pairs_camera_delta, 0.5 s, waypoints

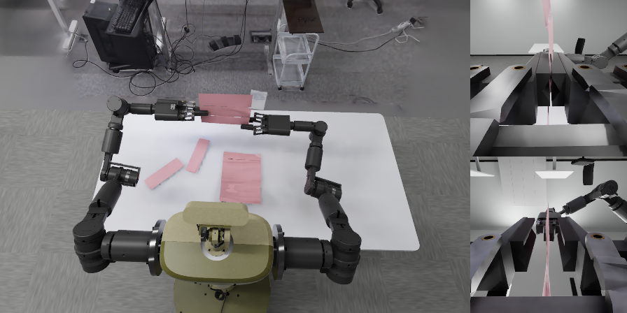R 40 -147 1229, -100 -5 0, -5 89 -45, 23. L -126 -188 1163, 100 4 1, -3 88 -47, 1. Camera 1379, 2 -46 -89

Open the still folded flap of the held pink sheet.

R: position x=+62 y=+4 z=-2 rotation rx=-0.1 ry=+0.0 rz=+0.0 grip=+1 | L: position x=+1 y=+1 z=-1 rotation rx=-0.1 ry=+0.2 rz=+0.2 grip=-1
